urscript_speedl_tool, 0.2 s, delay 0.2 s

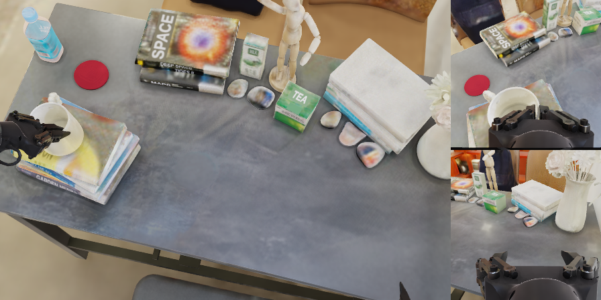R 351 870 106, -1 59 81, 100 -2 3, 89. L -315 871 397, 44 80 41, 69 -1 -73, 8. Camera 1077, 0 92 38, 100 0 0

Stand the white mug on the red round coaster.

speedl(in_tool([0.000, 0.000, 0.000, 0.00, 0.00, 0.00]), a=5) # right
rq_move(0) # right
speedl(in_tool([0.002, 0.002, 0.000, 0.00, 0.00, 0.00]), a=5) # left
rq_move(255) # left
